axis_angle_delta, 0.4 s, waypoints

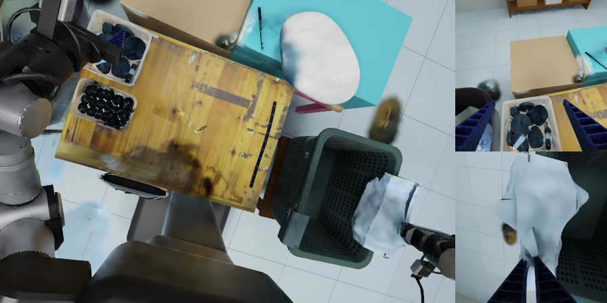R 207 -652 148, 3 -27 -96, -10 96 -27, 12. L 446 346 256, 80 -12 -58, -16 -99 -2, 103. Camera 286 99 871, -4 -17 -98, 31 -94 15

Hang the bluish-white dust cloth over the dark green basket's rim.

right position: -0.1 0.6 -1.1; rotation: -0.99 0.08 0.14 2.1; gripper: 0.0
left position: 0.0 0.0 0.0
